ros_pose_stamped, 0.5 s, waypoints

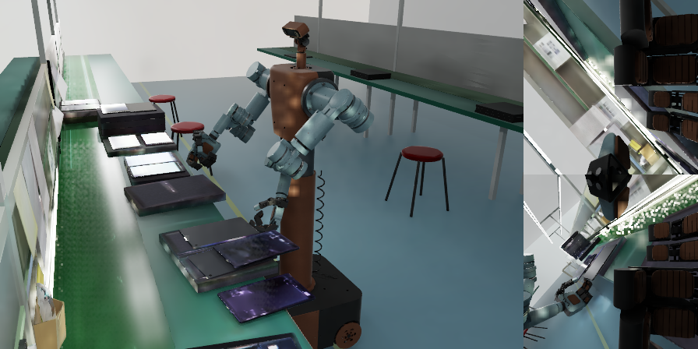R 412 -155 176, 17 98 0, -25 4 97, 43, tips -74 -72 109, -81 -127 117, -57 -135 114, -14 -82 62, 5 -92 52. L 328 266 58, 91 -28 31, 39 26 -89, 41, tips -74 77 106, -77 126 112, -55 141 112, -12 83 62, 8 92 53. Base. Camera 981 1874 858, -37 -86 -34, -92 39 0
right_pose: {position: {x: 0.4118, y: -0.1546, z: 0.1756}, orientation: {x: -0.030, y: 0.707, z: 0.691, w: 0.152}}
right_gripper: {position: 0.0427}
right_thumb: {thumb_x: -0.0736, thumb_y: -0.0725, thumb_z: 0.1089}
right_index: {index_x: -0.0811, index_y: -0.1265, index_z: 0.1167}
right_middle: {middle_x: -0.0569, middle_y: -0.1349, middle_z: 0.1136}
right_ring: {ring_x: -0.0142, ring_y: -0.0818, ring_z: 0.0620}
right_little: {little_x: 0.0054, little_y: -0.0916, little_z: 0.0520}
left_pose: {position: {x: 0.3276, y: 0.2665, z: 0.0581}, orientation: {x: -0.256, y: 0.526, z: -0.553, w: 0.593}}
left_gripper: {position: 0.0413}
left_thumb: {thumb_x: -0.0743, thumb_y: 0.0771, thumb_z: 0.1058}
left_index: {index_x: -0.0767, index_y: 0.1265, index_z: 0.1124}
left_middle: {middle_x: -0.0550, middle_y: 0.1408, middle_z: 0.1120}
left_ring: {ring_x: -0.0122, ring_y: 0.0831, ring_z: 0.0625}
left_little: {little_x: 0.0083, little_y: 0.0916, little_z: 0.0527}
base: {forward: 0.0000, left: 0.0000, turn_left: 0.000}

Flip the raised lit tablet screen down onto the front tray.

right_gripper: {position: 0.0433}
right_thumb: {thumb_x: -0.0736, thumb_y: -0.0732, thumb_z: 0.1083}
right_index: {index_x: -0.0815, index_y: -0.1274, index_z: 0.1170}
right_middle: {middle_x: -0.0567, middle_y: -0.1344, middle_z: 0.1135}
right_ring: {ring_x: -0.0142, ring_y: -0.0816, ring_z: 0.0616}
right_little: {little_x: 0.0054, little_y: -0.0916, little_z: 0.0519}
left_pose: {position: {x: 0.3574, y: 0.2710, z: 0.0485}, orientation: {x: -0.254, y: 0.529, z: -0.556, w: 0.589}}
left_gripper: {position: 0.0440}
left_thumb: {thumb_x: -0.0744, thumb_y: 0.0772, thumb_z: 0.1058}
left_index: {index_x: -0.0758, index_y: 0.1242, index_z: 0.1117}
left_middle: {middle_x: -0.0548, middle_y: 0.1403, middle_z: 0.1119}
left_ring: {ring_x: -0.0122, ring_y: 0.0831, ring_z: 0.0623}
left_little: {little_x: 0.0083, little_y: 0.0917, little_z: 0.0528}
